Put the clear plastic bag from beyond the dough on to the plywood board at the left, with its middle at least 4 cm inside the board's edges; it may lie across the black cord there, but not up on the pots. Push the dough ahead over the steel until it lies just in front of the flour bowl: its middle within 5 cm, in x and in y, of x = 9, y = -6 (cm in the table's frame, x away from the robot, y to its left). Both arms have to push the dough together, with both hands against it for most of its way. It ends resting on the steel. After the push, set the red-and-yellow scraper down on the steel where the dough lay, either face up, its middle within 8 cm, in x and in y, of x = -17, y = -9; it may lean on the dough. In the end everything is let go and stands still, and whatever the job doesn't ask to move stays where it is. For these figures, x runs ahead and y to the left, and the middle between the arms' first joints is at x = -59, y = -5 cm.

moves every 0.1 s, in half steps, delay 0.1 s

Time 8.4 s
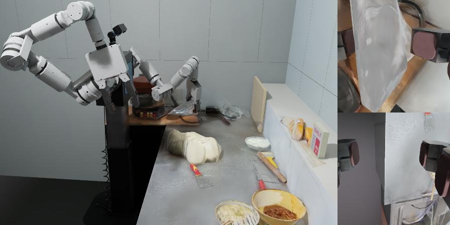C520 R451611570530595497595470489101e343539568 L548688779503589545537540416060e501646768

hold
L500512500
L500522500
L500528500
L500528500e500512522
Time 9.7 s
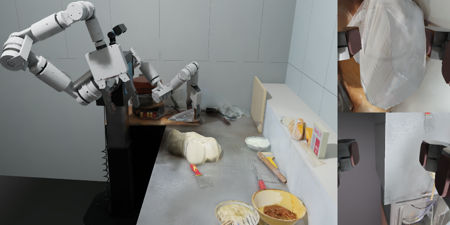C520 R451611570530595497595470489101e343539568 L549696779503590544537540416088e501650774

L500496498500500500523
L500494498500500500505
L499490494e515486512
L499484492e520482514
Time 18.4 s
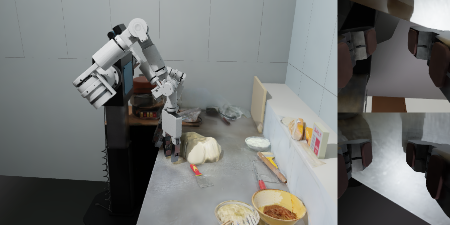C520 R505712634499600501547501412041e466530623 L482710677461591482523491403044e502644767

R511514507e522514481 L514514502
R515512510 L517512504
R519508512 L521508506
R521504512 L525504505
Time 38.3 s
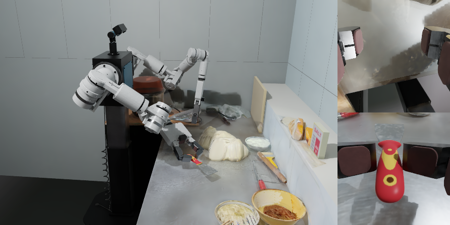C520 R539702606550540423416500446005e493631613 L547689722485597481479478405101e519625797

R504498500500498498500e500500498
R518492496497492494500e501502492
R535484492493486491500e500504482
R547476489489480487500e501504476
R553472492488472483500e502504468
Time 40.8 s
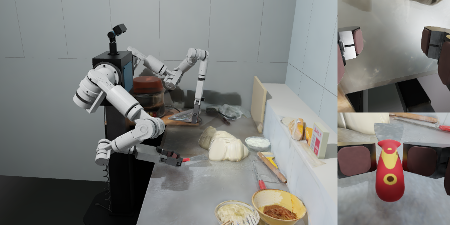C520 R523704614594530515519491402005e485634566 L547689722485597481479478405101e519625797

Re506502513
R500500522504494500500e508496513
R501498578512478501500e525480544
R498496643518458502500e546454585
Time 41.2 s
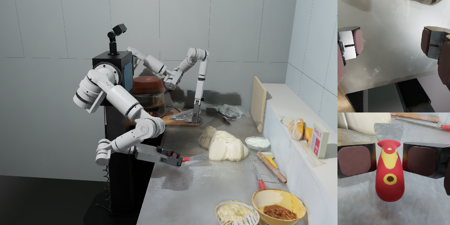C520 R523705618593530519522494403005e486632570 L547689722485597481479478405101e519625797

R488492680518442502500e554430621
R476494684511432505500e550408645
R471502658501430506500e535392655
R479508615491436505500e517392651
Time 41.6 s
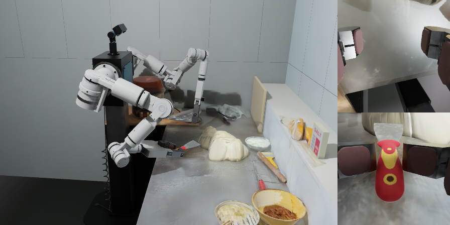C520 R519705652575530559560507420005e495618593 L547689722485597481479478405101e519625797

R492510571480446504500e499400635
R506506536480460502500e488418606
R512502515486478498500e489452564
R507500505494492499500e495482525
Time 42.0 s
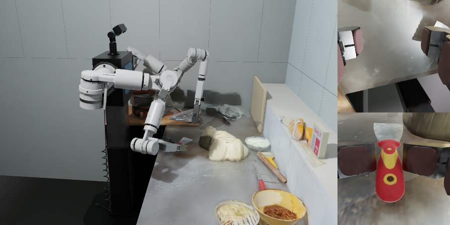C520 R518707665551540577583502444005e496600617 L547689722485597481479478405101e519625797

hold
hold
hold
hold
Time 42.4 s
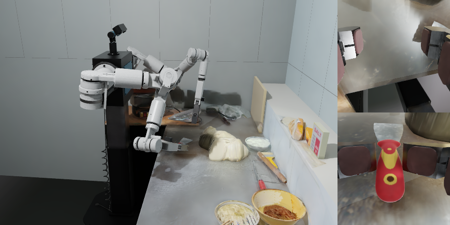C520 R518707666549541577584501446005e496598620 L547689722485597481479478405101e519625797

R500512500
R500524500
R500524500e510506461
R498520500e511498451
R504512498
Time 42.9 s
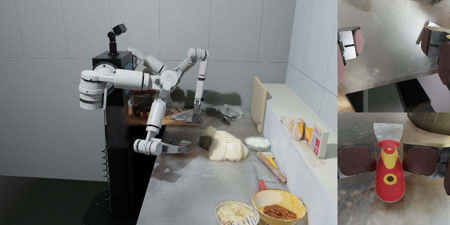C520 R518712666549542577584501446005e497600616 L547689722485597481479478405101e519625797

R502502500500500498540
R502492500500500498540e505480473
R502488500500500500540e506474465
R504488498500500500540
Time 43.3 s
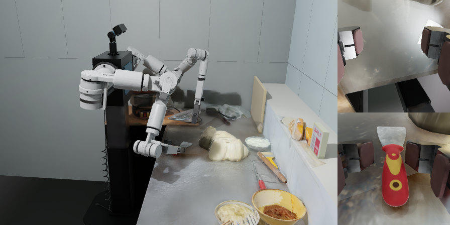C520 R517712666549541577584501446053e498599611 L547689722485597481479478405101e519625797

R504492500500500500540
R500496500500500500524
R500490500500500500509e503482475
R500486500e503474470
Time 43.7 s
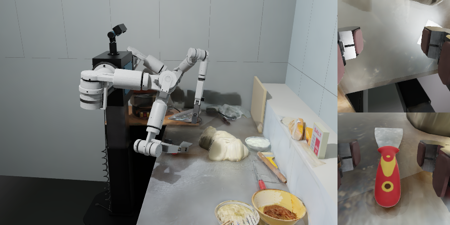C520 R518711666548541577585501447101e498596609 L547689722485597481479478405101e519625797

R506476497
R504472498
R502482500
R502482500
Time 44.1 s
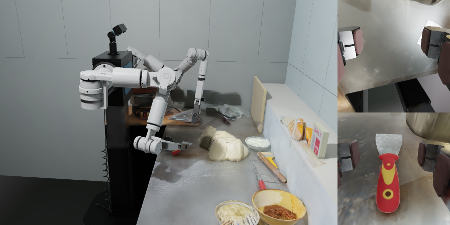C520 R518706666549541577584501446101e498590605 L547689722485597481479478405101e519625797

R500476500e498470482
R500480500e499474476
R504478498
R502474500
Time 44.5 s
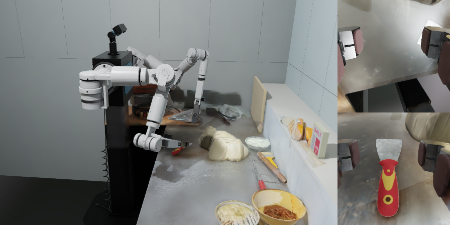C520 R518702666548541577585501447101e498586603 L547689722485597481479478405101e519625797

R502480500
R502480500
R500476500
R502484500e496478484
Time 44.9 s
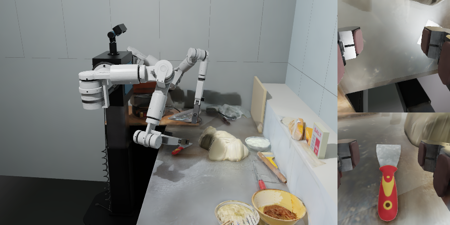C520 R518698666549541577584501446101e497581603 L547689722485597481479478405101e519625797

R502494500e498490482
R502498498
R500500500
hold
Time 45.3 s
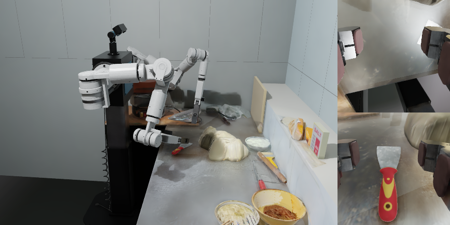C520 R518696666549541577584501446101e497579602 L547689722485597481479478405101e519625797

hold
hold
hold
hold
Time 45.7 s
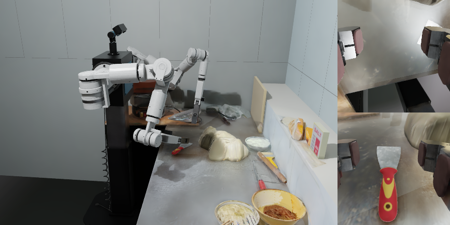C520 R518696666549541577584501446101e497579602 L547689722485597481479478405101e519625797

hold
hold
hold
hold
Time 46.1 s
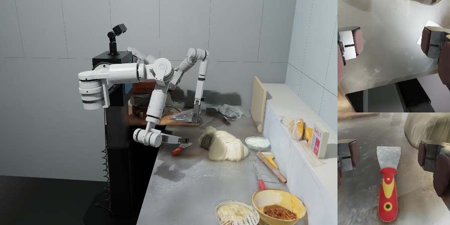C520 R518696666549541577584501446101e497579602 L547689722485597481479478405101e519625797

hold
hold
hold
hold
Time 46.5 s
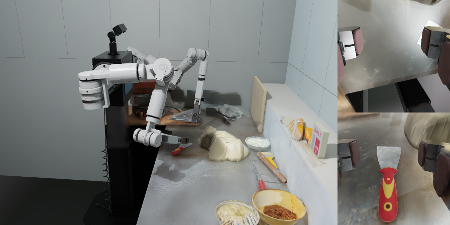C520 R518696666549541577584501446101e497579602 L547689722485597481479478405101e519625797

done
